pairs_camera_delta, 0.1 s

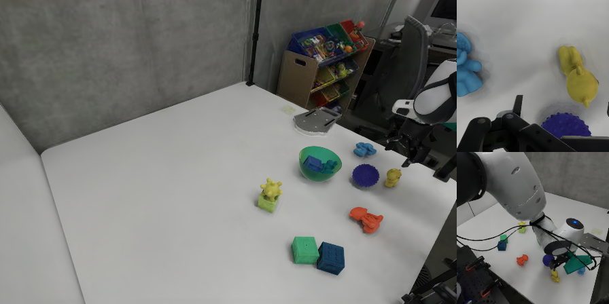R 600 22 796, -2 75 66, 10 66 -75, 88. Camera 639, 1 -75 -66

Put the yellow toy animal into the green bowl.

position x=+6 y=+25 z=-9 rotation rx=+0.2 ry=-9.4 rz=-8.8
